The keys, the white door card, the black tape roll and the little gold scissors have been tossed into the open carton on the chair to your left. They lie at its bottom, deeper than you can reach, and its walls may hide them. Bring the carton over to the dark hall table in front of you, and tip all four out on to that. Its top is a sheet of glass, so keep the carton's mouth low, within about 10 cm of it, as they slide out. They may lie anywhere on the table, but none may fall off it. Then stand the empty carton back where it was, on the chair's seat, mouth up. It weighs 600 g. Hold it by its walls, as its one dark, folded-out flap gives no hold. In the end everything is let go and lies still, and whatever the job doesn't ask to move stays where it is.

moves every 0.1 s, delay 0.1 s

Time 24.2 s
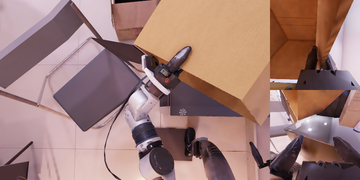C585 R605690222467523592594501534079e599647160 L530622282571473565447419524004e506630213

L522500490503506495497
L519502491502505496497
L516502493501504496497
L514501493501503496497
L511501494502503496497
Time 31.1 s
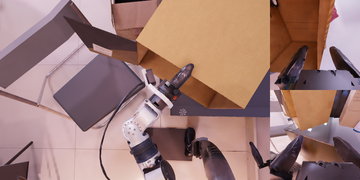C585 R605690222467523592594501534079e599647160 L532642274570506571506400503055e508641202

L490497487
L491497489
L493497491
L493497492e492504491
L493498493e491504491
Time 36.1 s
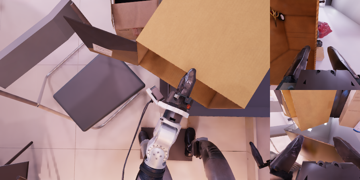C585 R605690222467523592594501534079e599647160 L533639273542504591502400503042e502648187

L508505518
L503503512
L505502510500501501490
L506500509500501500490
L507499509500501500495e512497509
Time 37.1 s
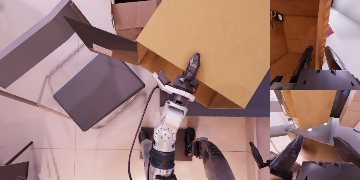C585 R605690222467523591594501534079e599647160 L536641283541506591502400505029e511646195

L505498502501502500472
L505497501501502500486
L505500501
L505499501
L505500501
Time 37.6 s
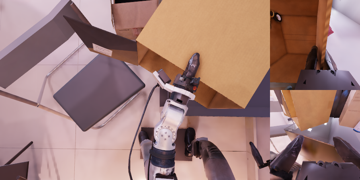C585 R605690222467523591594501534079e599647160 L536640284541504591503400504004e511645196

L504500500
L504500499
L503500499
L502500500
L502500500
L502500499
L502500499
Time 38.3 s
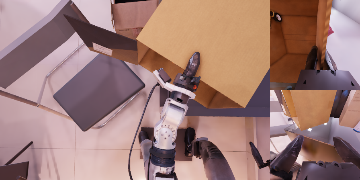C585 R605690222467523591594501534079e599647160 L537640284542505591503400504004e511645197

L502500499
L501494500500500501497
L500487502500499501497
L495475508502496504497
L490465514505492507497
L487460517508489510497
L484454517511486511497
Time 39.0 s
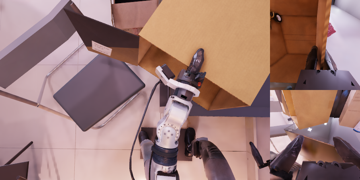C585 R605690222467523591594501534079e599647160 L538636286541511591508401508005e512643199

L483452515513485512496
L485451513515486512496
L488453509515487512495
L492454506514489512495
L494456503514490510495
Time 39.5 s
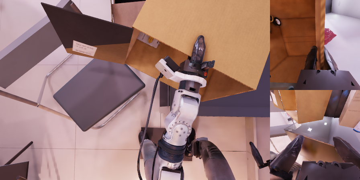C585 R605690222467523591594501534079e599647160 L535628292525512596526404506006e514640204

L494457502514491509495
L494458501513491507495
L495458500513492507495
L495458499513492507495
L495458498514493507495
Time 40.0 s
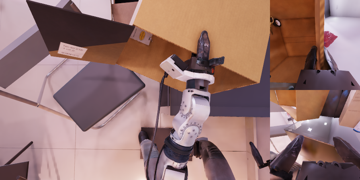C585 R605690222467523591594501534079e599647160 L535623293515513598537407506007e516638206

L496458498514493507495
L496458497514493507495
L497458497514493506495
L497459496514493505494
L497461497514495503494
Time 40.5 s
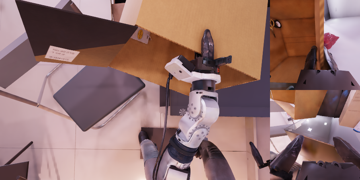C585 R605690222467523591594501534079e599647160 L535620292507513599546412508007e517637207

L496463498514497502494
L496463498514498501494
L497464498514499501494
L497464498514499501494
L497464498514499500494
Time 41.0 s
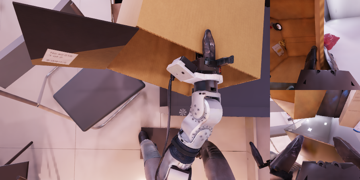C585 R605690222467523591594501534079e599647160 L535619292504512599548413509007e517637207

L497468498513499500494
L498477499509499499494
L498490500504499500495
hold
L499503500
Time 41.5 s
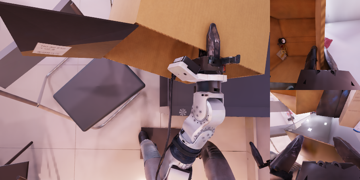C585 R605690222467523591594501534079e599647160 L534610292503500600548412498006e517635208

L499503500
L499503500
L499502500
hold
hold
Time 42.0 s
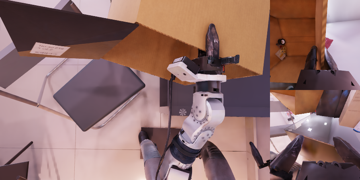C585 R605690222467523591594501534079e599647160 L534610292503500600548412499006e516635208

hold
Le486496504
Le473490508
L502501500e467483511
L506502500499502498495e470477512
L505505501498502499496e473474512
L497507502
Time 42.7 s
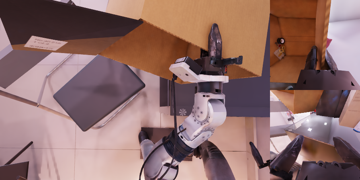C585 R605690222467523591594501534079e599647160 L536609291506498600549413496005e508631212

L487508503497496499496
L482506504498494500496
L483502504499494501496
L489501502499497500496
L496499501
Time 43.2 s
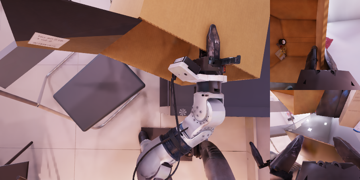C585 R605690222467523591594501534079e599647160 L534611292503501600548412499005e504627213

L502498499
L503497499
L501496500
L499497500
hold
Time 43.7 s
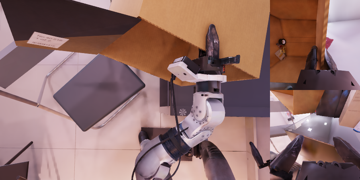C585 R605690222467523591594501534079e599647160 L535610292504501600548412499005e504627214

hold
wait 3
L503507496502499498497
L507513493504499496497
L511519485508498495497
L512520480511498495497
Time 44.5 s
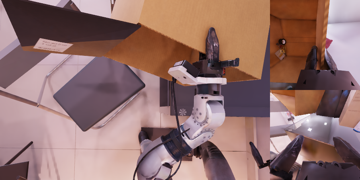C585 R605690222467523591594501534079e599647160 L536613290503499600544410498005e505629212

L510517476513497495497
L509512475514497496497
L507505481511498498497
L507502483510499500497
L508503484509499501497
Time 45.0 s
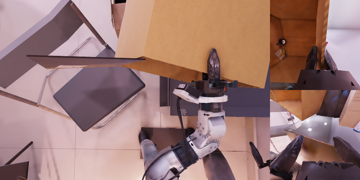C585 R605690222467523591594501534079e599647160 L538620282498485599536408487005e510638206

L508505484508500500497
L509506486506500501497
L508503489505501501497
L507502490505501501497
L508501489505502502497
